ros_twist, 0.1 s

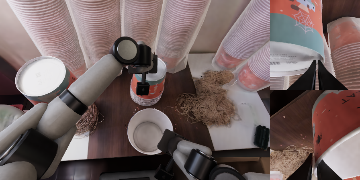R 298 -124 151, 36 -7 -93, 51 85 13, 6. L 576 -26 218, 48 10 -87, 0 99 11, 3. Camera 223 28 693, 46 -6 -88, -7 -100 4

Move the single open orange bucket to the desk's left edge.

right_twist: {linear: {x: 0.010, y: 0.155, z: 0.008}, angular: {x: -0.01, y: -0.03, z: -0.02}}
right_gripper: {position: 0.003}
left_twist: {linear: {x: 0.000, y: 0.000, z: 0.000}, angular: {x: 0.00, y: 0.00, z: 0.00}}
left_gripper: {position: 0.001}
